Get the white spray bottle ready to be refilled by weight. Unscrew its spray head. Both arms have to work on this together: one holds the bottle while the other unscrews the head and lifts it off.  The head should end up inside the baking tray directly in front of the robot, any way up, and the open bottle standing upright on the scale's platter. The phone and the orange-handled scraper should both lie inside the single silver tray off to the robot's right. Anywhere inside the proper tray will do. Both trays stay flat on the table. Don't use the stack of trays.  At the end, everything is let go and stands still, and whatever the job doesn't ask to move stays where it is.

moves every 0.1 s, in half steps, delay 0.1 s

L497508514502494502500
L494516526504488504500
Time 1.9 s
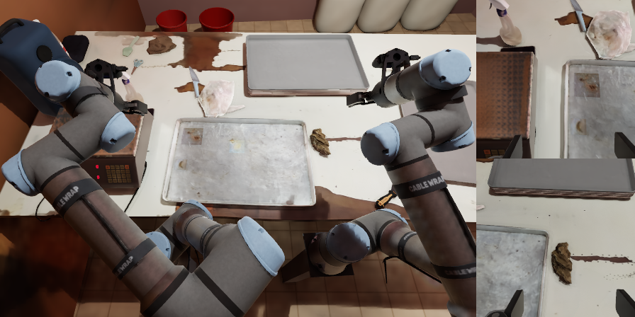C560 R594651387498586551600499505088 L412654380500588548600498503088

L486538565507470509500
L478560599511456513500
L469580632515440517500
L466592656519430519500
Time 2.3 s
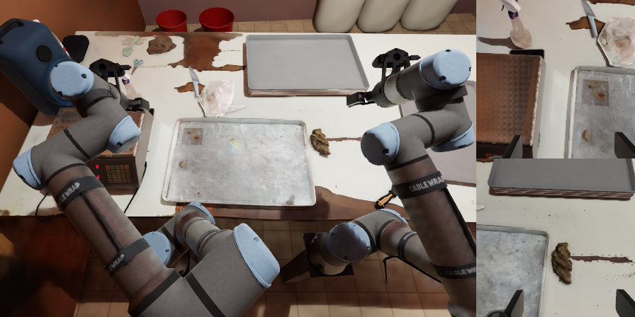C560 R594651387498586551600499505088 L410657387492586550599502513088

L465600670521422521500
L466604678523418522500
L466606680525416524500
L468608682525416524500
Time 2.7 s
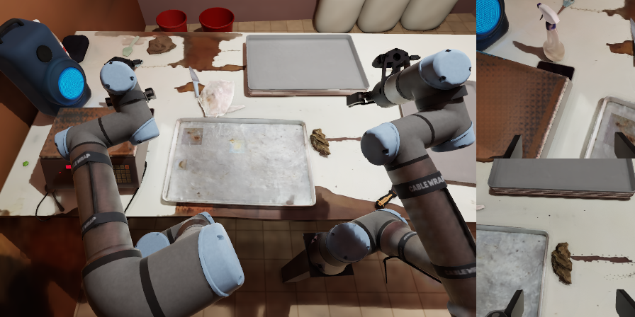C560 R594651387498586551600499505088 L404669406469581549590508543088

L468610682524416526500
L466608682524416526500
L466608682524416526500
L466610680524416526500
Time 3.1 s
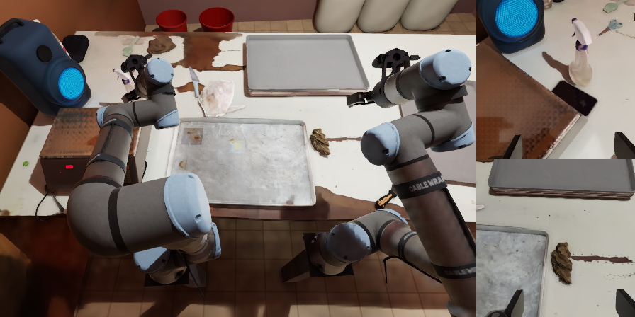C560 R594651387498586551600499505088 L400682428445573541568511573088

L466610680524416526500
L466612680524416526500
L464612678522416527500
L464612678522418527500
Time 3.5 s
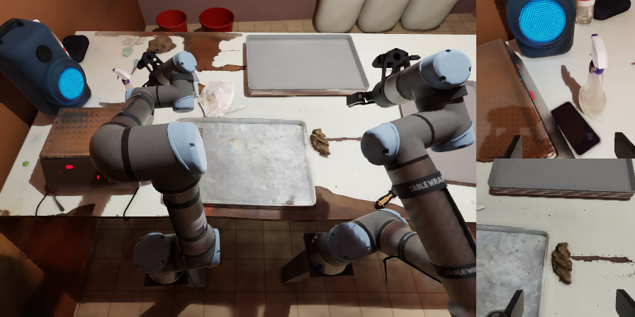C560 R594651387498586551600499505088 L395695449426563524537508593088

L455614667518424527500
L448616655516432527500
L435616632510444527500
L425616613506454524500
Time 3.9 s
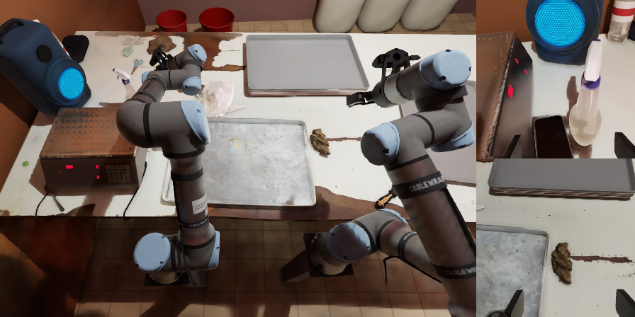C560 R594651387498586551600499505088 L390708470416553502504503600088

L424604589503464522500
L425594571501470518500
L443572550501480514500
L458552535499486510500
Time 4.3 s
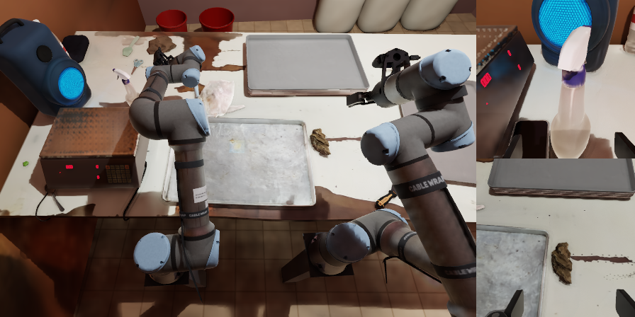C560 R594651387498586551600499505088 L381720482412545489488500599088

L473534522500492506500
L483520513500496504500
L492512505
L494508504
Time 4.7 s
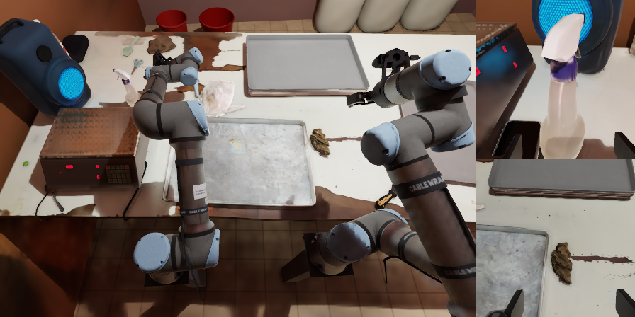C560 R594651387498586551600499505088 L377725485411543485483500599088

L496504502
L498504500
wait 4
L480506495
L460512491
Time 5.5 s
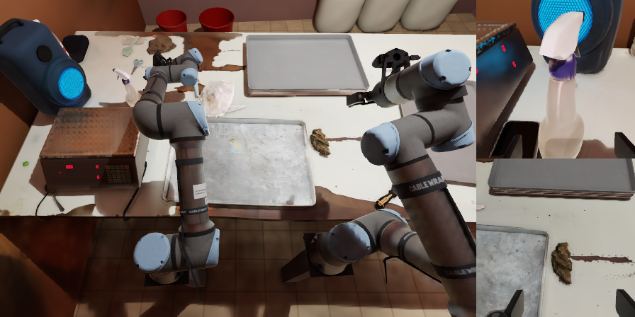C560 R594651387498586551600499505088 L377726486411542485483499599088

L431526485
L407536480
L401538480
L403540482
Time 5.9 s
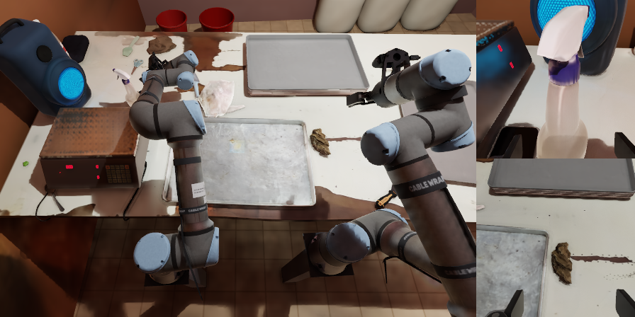C560 R594651387498586551600499505088 L370728484411542485483499599088

L425534485
L445526488
L466516492
L482510495
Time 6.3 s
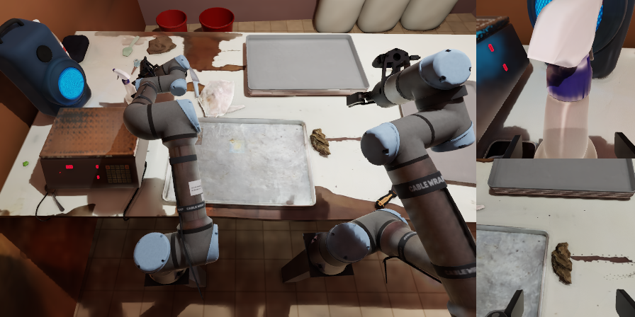C560 R594651387498586551600499505088 L360732482411542485483499599088

L490506497498500500460
L496502500498500500460
L498502500500500500460
hold
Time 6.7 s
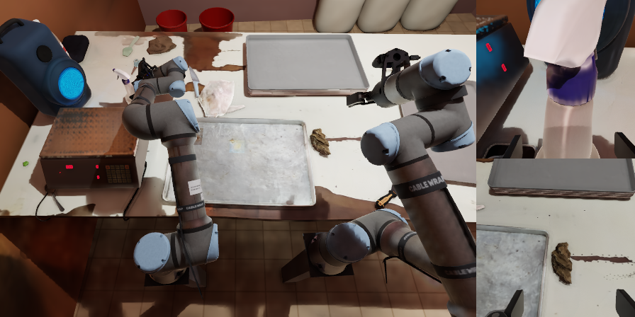C560 R594651387498586551600499505088 L358734482411542485483500599080

L502498500500500500460
L502498500500500500460
L502498500500500500460
L502498500500500500460
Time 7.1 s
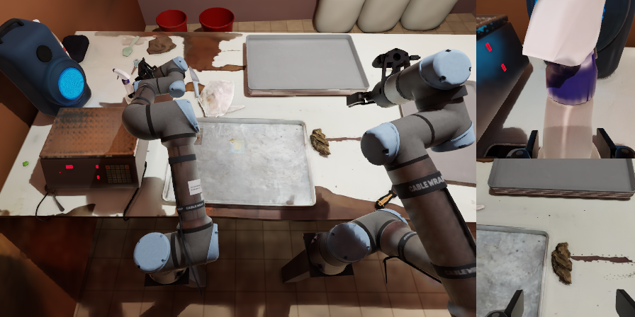C560 R594651387498586551600499505088 L358734482411542485483500599059

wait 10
L502482502
L504466504
R484502505498500500473 L516440503
R469502508496502500473 L528418504500504500490
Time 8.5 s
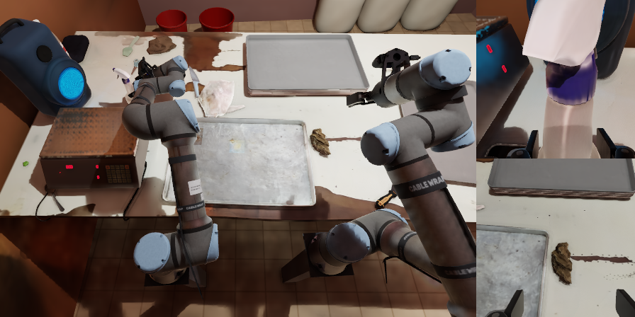C560 R594651387498586551600499505088 L359732482411542485483500599059

R424506521490504501473 L556414496500514500490
R386508531484506501490 L581416487500524500490
R345512542478508501481 L614424475500536500490
R318514548474508500500 L636430467500546500490
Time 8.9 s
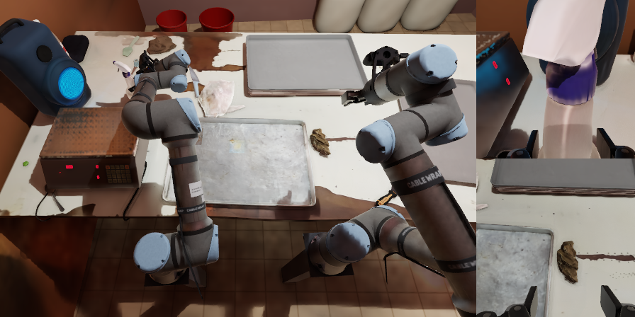C560 R587652389498588547600500504062 L364722482410542489488500599059

R300516551472510500500 L655436456500552500490
R292516553470510500500 L666442445500558500490
R288518554470510502500 L671450429500560500490
R286518554470510502500 L674458415500562502490
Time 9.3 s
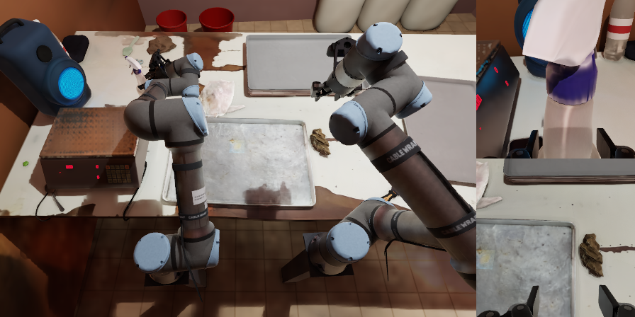C560 R564653396500593537600500500061 L382714478410543508508499600059

R284518554470510502500 L673468399500564502490
R282518554470510502500 L674476387500566502490
R282518554470510500500 L672480377500566502490
R282518556468510500500 L671484373500566500490
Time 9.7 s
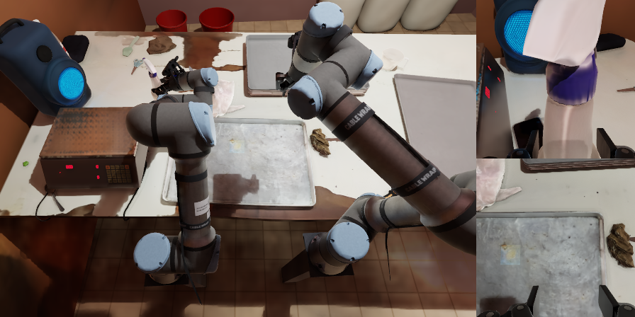C560 R539655403500597525600501496061 L403709467415542531534499594059

R284520556468510500500 L671486371500566500490
R284520556468510502500 L671486369498566500490
R284522556472510502500 L671486369500566502490
R284524554474510502500 L671486369500566502490
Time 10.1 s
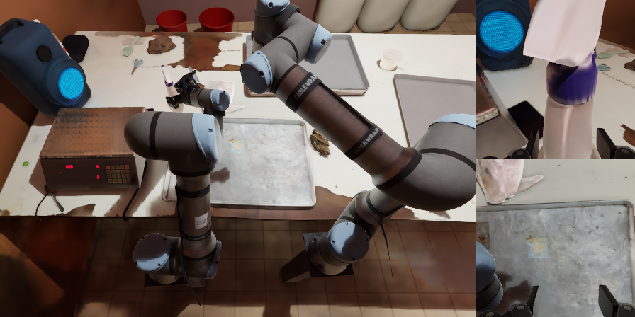C560 R513657409500599512600501492061 L424707452427542553558499581059

R284528554478508501500 L662488374500564502490
R284532554482506501500 L654490382500560500490
R294536551488504499500 L631492398500552500490
R302538549492502499500 L612494413500544500490
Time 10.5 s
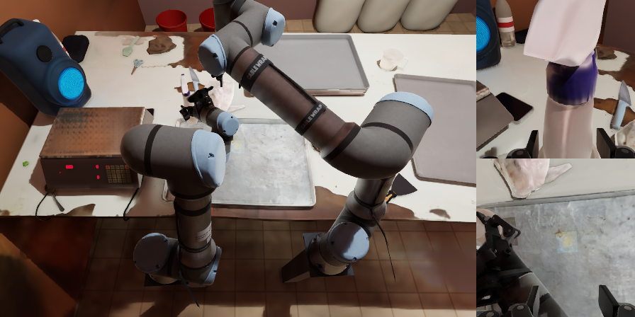C560 R487660416500600503599500488061 L443706437443542571578499563059

R329536543 L582496437500532500490
R353532537 L557498454500522500490
R390524525 L534500472498512500490
R423518517 L519500483498506500490
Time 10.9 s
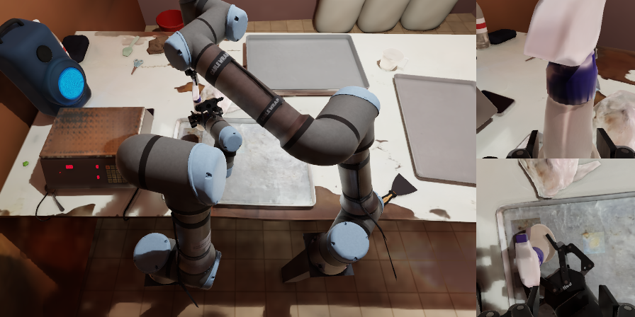C560 R466664422500600500599500487061 L454705429454542579586499551059

R451512511 L509502491
R472508506 L504504494
R486506503 L502504496
R492504499 L500504498
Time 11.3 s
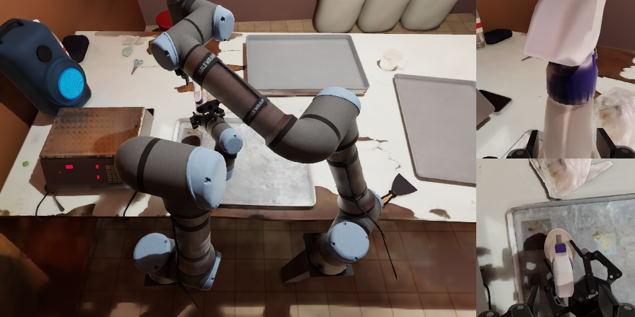C560 R459665424500600500599500487061 L456704427456542579587499549059

R496502500
hold
hold
hold
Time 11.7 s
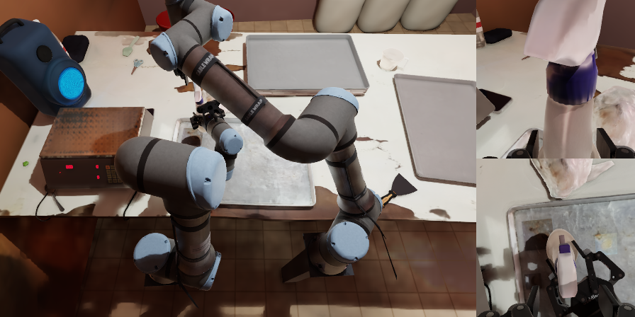C560 R458665424500600500599500487061 L456705427456543579587500549059

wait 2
R500520498500494500500
R500540496500488500500
R500572496502486500500
R502596494502486502500
R502602496502490502500
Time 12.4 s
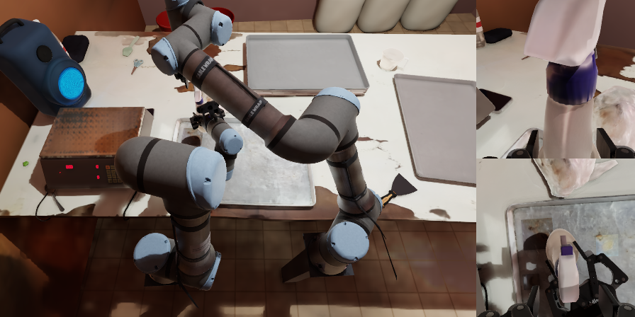C560 R458670423500600500600500491061 L456705427456543579587500549059

R502600498502492502500
R502578498
R502556498
R502532498
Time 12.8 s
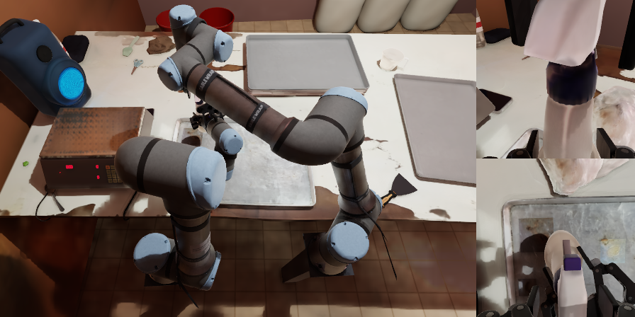C560 R458682423500600500600500494061 L456705427456543579587500549059

R502516500
R502506500500500500460
R500502500500500500460
R500498500500500500460
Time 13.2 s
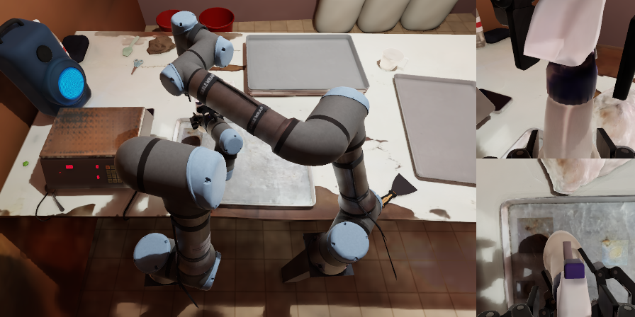C560 R458685423500600500600500495061 L456705427456543579587500549059

hold
R500498500500500500460
R500498500500500500464
R500498500500500500467
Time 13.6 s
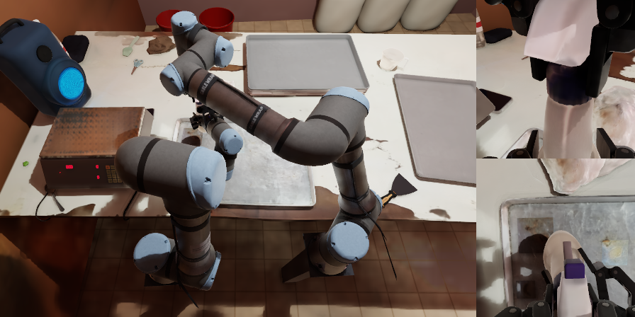C560 R458685423500600500600500495033 L456705427456543579587500549059

R500498500500500500467
R500500500500500500467
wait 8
R500500500500484500490
R500500500500468500490
R500500500500440500490
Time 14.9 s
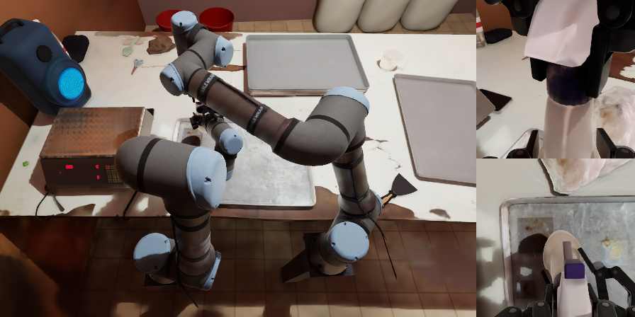C560 R458685423500600500600500497033 L456705427456543579587500549059

R500500500500416500490
R500500500500396500490
R500500500500386500490
R500500500500380500490
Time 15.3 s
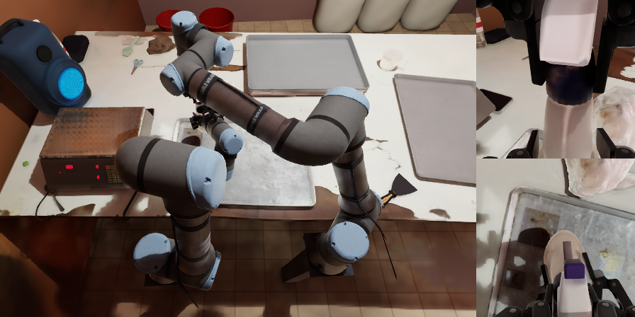C560 R458685423500600500596500527033 L456705427456543579587500549059

R500498500500376500490
R500498500500376500490
R500498500500374500490
R500494500500378500490
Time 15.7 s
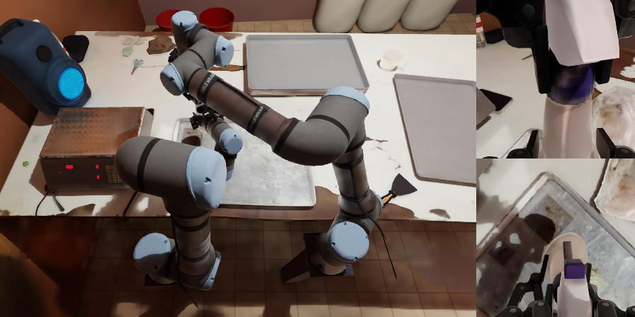C560 R458685423500600500571500571033 L456705427456543579587500549059

R500492500500382500490
R498490500500394500490
R498490498500406500490
R498488498500428500490
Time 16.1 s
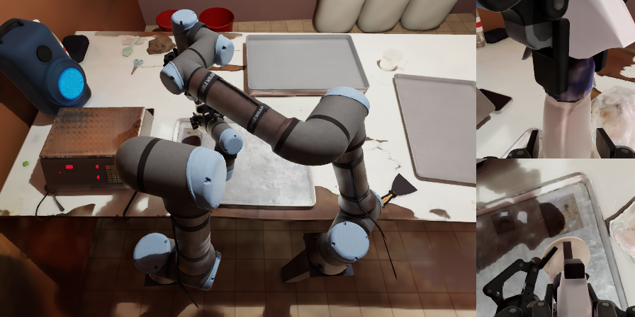C560 R458684423499600500529500596033 L456705427456543579587500549059

R500486498500448500490
R500476498500468498490
R500466498500482498490
R500462498500490498490
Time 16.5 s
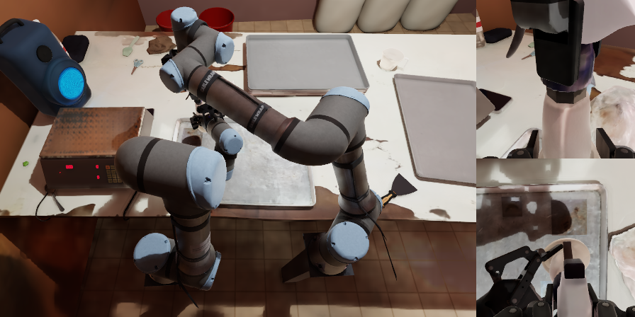C560 R458682423499600500505500600033 L456705427456543579587500549058

R498462500
R500468500
R500476500
R500484500
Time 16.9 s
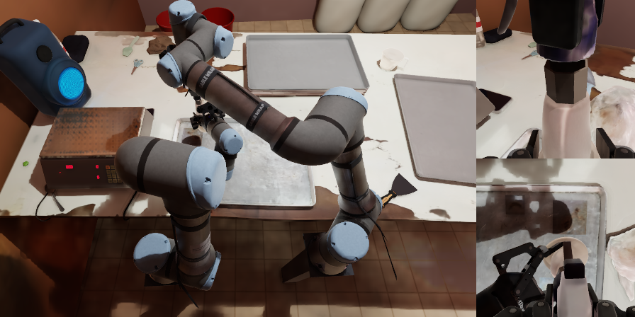C560 R458677423500600500502500600033 L456705427456543579587500549058

R500492500
hold
hold
hold
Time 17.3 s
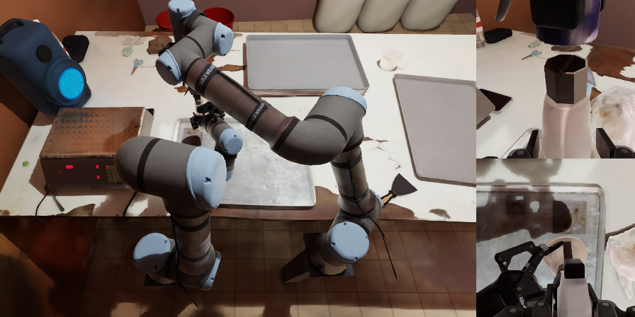C560 R458676423500600500502500600033 L456705427456543579587500549058

hold
R516500507 L486494497
R531498514 L470488494500498500490
R574496533 L427472483500494500490
R615492550 L389460475500492500490
R644498559 L352446464500488500490
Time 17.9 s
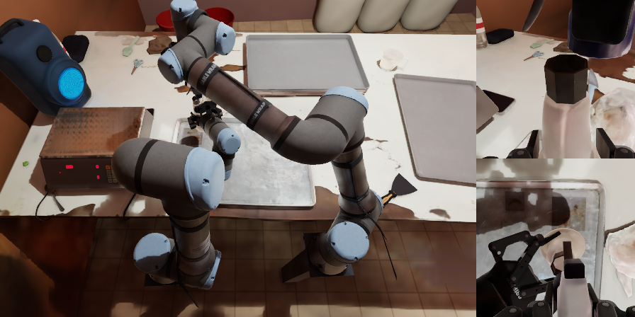C560 R462676425500600500501500600033 L452703426455543579587500550058

R664508565 L326438459500486502490
R657538552 L311432454500484502490
R646566538 L301430453500484502490
R623610514 L297434451500484500490
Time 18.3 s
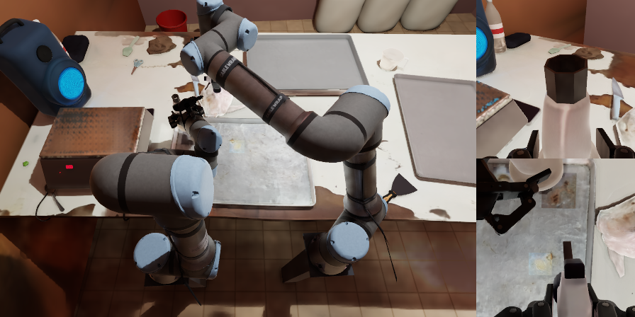C560 R479677432500600500501500600033 L433696422451542576584500554058

R605644495 L293438451500484500490
R588674478 L291446452500484500490
R578692469 L289452452500484500490
R573702463 L287462454500484500490
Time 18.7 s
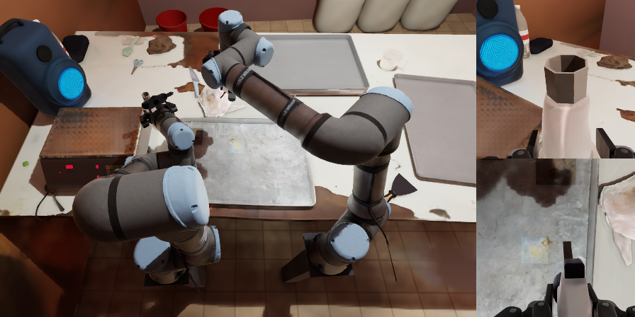C560 R492693432500600500501500600033 L408688417446542573580500560058

R569706460 L285468454500486500490
R569708458 L282478456500486500490
R567708456 L280486456500486500490
R563696460 L280494458500486500490
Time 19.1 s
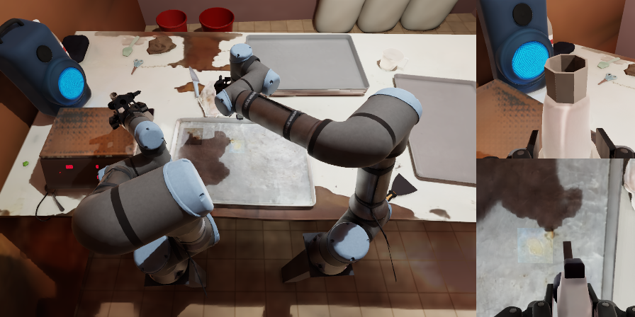C560 R500718428500600500501500600033 L382684412441542569576500565058

R558686464 L278496460500486500490
R544660473 L278502462500488500490
R531634480 L278504462500488500490
R521600487 L278504462500488500490
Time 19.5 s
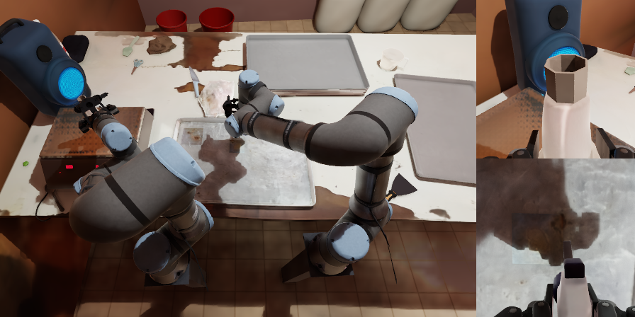C560 R506740424500600500501500600033 L356684407437542566572500569058

R512574493 L278506462500488500490
R508548497 L290506464500488500490
R504528498 L304506465500488500490
R504516498 L338514471500490500490
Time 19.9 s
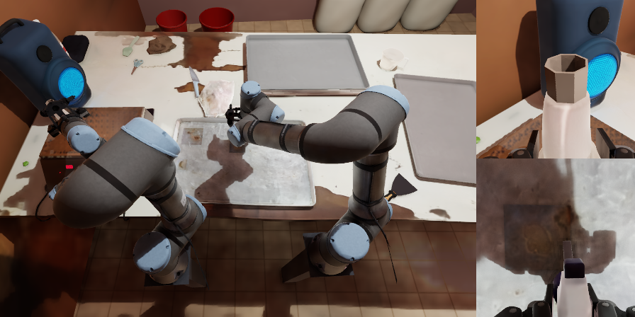C560 R508750423500600500501500600033 L330684403434542562569500573058

R502508500 L367520477500492500490
R502504500 L409536484
L441548490
L464550494
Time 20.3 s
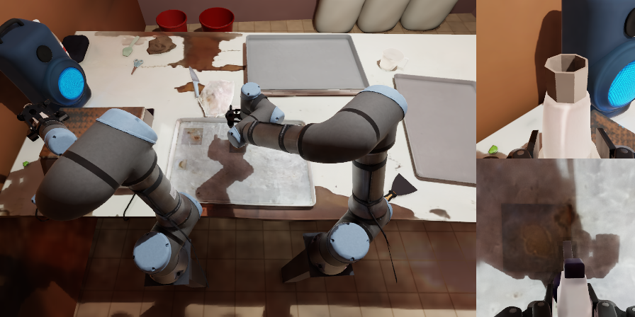C560 R508751423500600500501500600033 L313686400432542560566500575058

L480548497
L490534497
L496524498
L498516500
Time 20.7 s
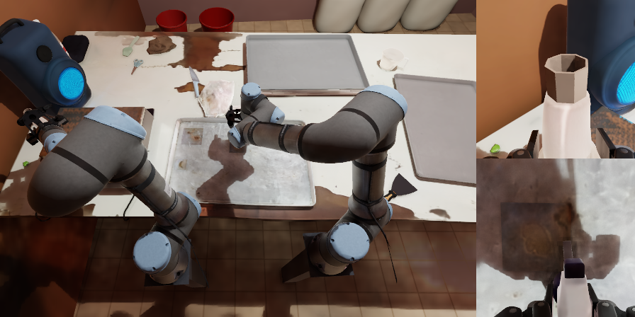C560 R508752423500600500501500600033 L310691399431542560566500575058

L500510500
L500506500
L500504500
hold
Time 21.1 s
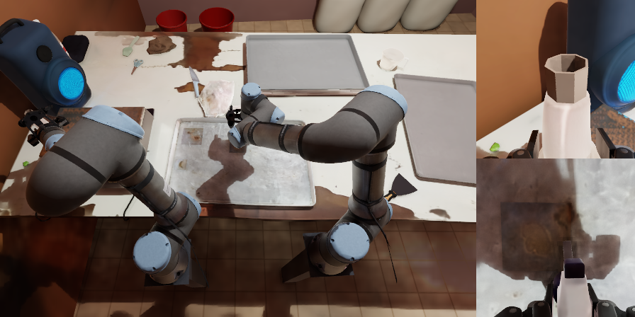C560 R508752423500600500501500600033 L310693399431542560566500575058

hold
hold
hold
R500500500500500500519 L500500500500500500517
R500500500500500500520 L500500500500500500517
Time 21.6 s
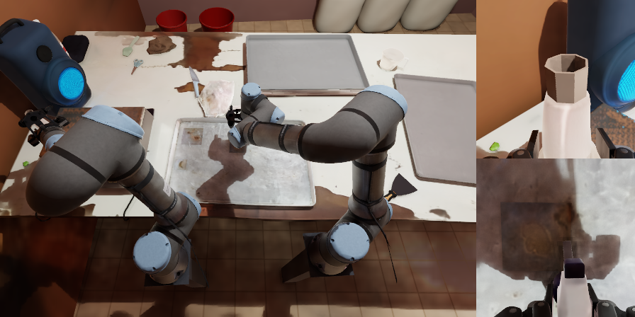C560 R508752423500600500502500600033 L310693399432542560566500575058

R500500500500500500519 L500500500500500500517
R500500500500500500519 L500500500500500500517
R500500500500500500520 L500500500500500500515
hold
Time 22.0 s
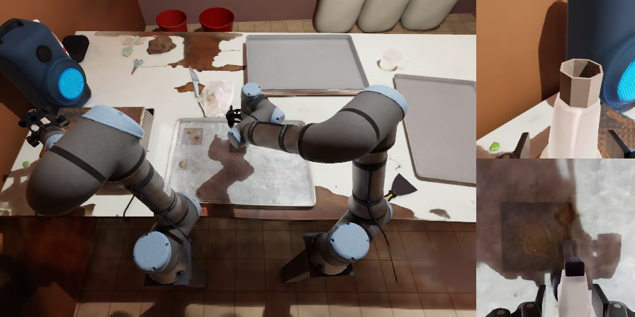C560 R508752423500600500502500600050 L310693399432542560566500575075

hold
hold
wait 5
R500482500 L513492489500500500513
R500464500 L524484477500500500513
